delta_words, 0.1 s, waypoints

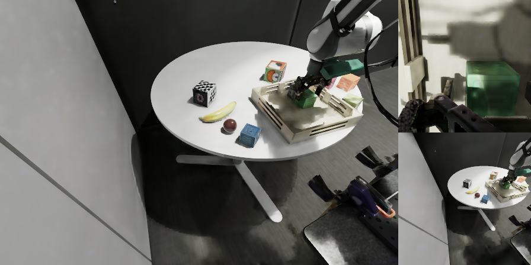R 406 490 648, 0 100 -1, -96 0 -27, 85. Camera 534, -5 71 70, 100 7 0

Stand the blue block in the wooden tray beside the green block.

R right 1 up 29 near 5 tipaway 0 open 1
